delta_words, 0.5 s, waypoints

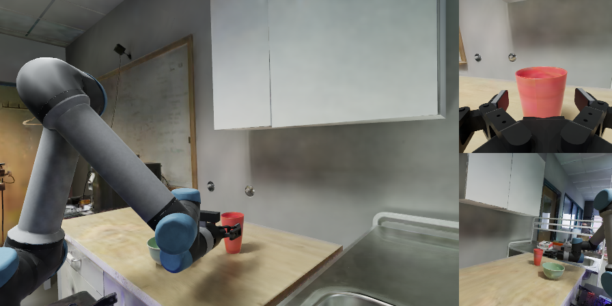R -19 275 877, 41 3 91, 91 0 -41, 85. Camera 386, 0 4 100, 100 2 0

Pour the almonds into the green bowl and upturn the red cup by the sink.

R right 11 down 21 away 21 tipaway 0 open 1
